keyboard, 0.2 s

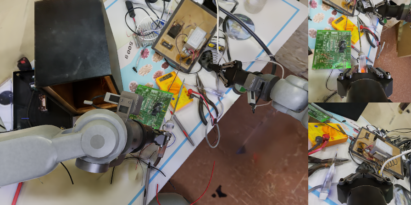R 200 733 395, -56 55 62, 27 -58 77, 0. L 34 657 130, 45 87 18, 86 -37 -35, 26. Camera 754, 0 94 33, 100 0 0

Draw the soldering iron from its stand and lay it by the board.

L> a26 f4 s8 i1 e2 j2 x26
